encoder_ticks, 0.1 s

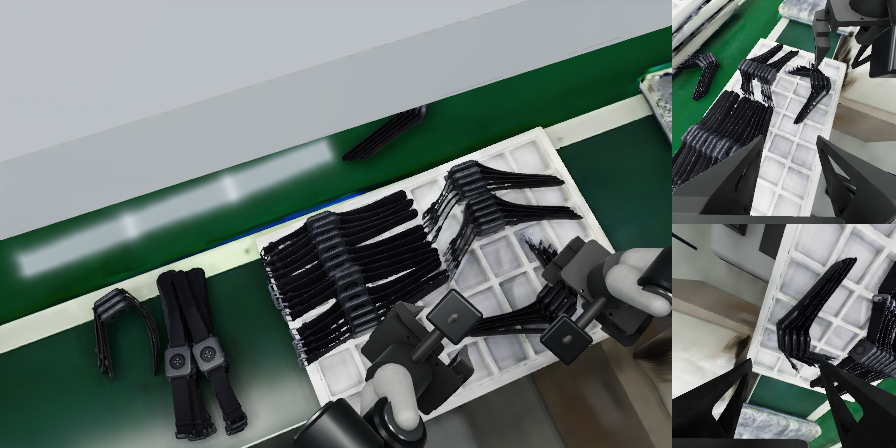R joints 57 75 66 -149 -9 -3 -90, 272 -286 112, 0 1 -100, 90 44 0, 82. L joints -7 38 -55 -147 21 64 3, 293 -85 161, 32 -66 -69, -90 -44 0, 64. Camera 225 71 891, 31 -11 -94, -34 -94 0
2698,2896,2794,355,1945,2019,1024,82,1966,2482,1420,375,2292,2779,2083,64

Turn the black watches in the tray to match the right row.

2688,2886,2788,352,1940,2016,1018,82,1963,2482,1416,377,2293,2782,2085,65
